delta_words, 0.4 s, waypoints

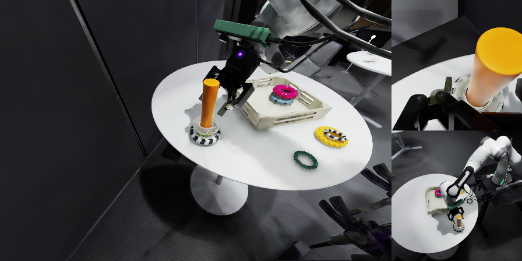R 43 232 316, -58 70 -41, -57 1 82, 80. Camera 350, 1 72 69, 100 -1 0

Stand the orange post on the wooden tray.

R left 6 down 3 near 3 tipaway 0 close 1
